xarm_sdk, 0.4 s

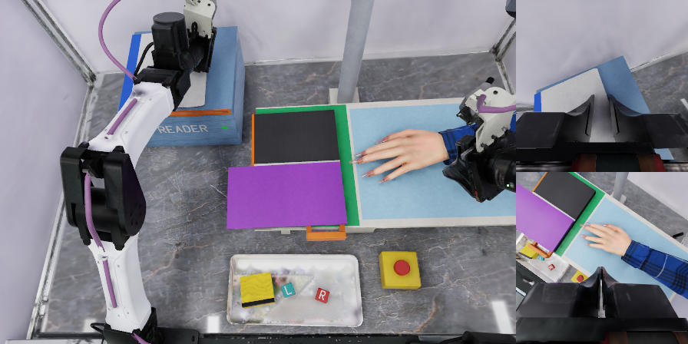R 285 -239 256, 61 47 -64, 62 -79 0, 0. L 632 235 180, 91 -12 -40, -23 -94 -24, 28. Camera -4 4 835, 43 11 -89, 6 -99 -10
right.set_servo_cartesian([285.4, -239.4, 256.1, 179.9, -50.5, 38.1])
right.set_gripper_position(0)
left.set_servo_cartesian([631.9, 234.8, 179.8, -149.1, -62.2, -41.6])
left.set_gripper_position(297)

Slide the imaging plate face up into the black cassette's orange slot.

right.set_servo_cartesian([285.7, -239.4, 256.3, 179.9, -50.5, 38.1])
left.set_servo_cartesian([626.1, 280.1, 176.7, -147.8, -58.9, -39.1])
left.set_gripper_position(292)
